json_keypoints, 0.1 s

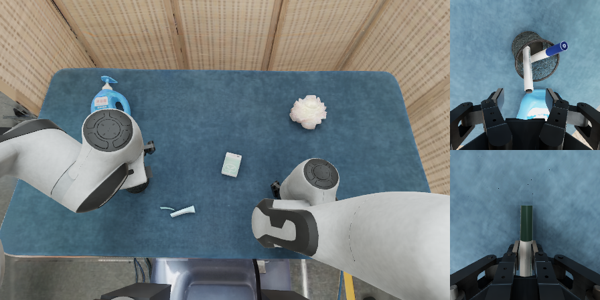R 351 -203 23, -2 2 -100, -77 -64 0, 14. L 433 246 179, 21 27 -94, -39 91 17, 56. Camera 201 -21 832, 37 1 -93, 5 -100 1
{"right": {"points": [352.6, -205.2, 143.2, 363.7, -192.1, 23.2, 337.6, -213.9, 23.3]}, "left": {"points": [407.6, 214.3, 291.6, 417.9, 280.8, 185.2, 447.2, 211.8, 172.1]}}

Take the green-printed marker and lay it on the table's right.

{"right": {"points": [351.4, -204.2, 145.3, 378.0, -178.4, 25.3, 321.2, -225.6, 25.4]}, "left": {"points": [409.5, 222.7, 288.1, 423.8, 275.9, 178.1, 443.6, 226.1, 170.0]}}
